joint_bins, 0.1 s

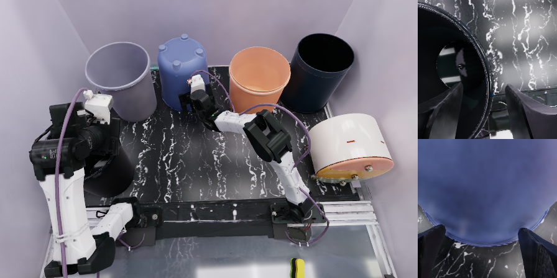R joints 44 132 90 20 21 7, 496 81 76, 88 33 -35, 36 -93 3, 88. L joints 4 55 89 -84 5 12, 168 314 316, 66 -4 -75, -14 -99 -8, 50. Camera -160 20 937, 47 0 -88, -2 -100 -1

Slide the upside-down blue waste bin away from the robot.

128 128 128 128 128 128 253 128 128 128 128 128 128 145
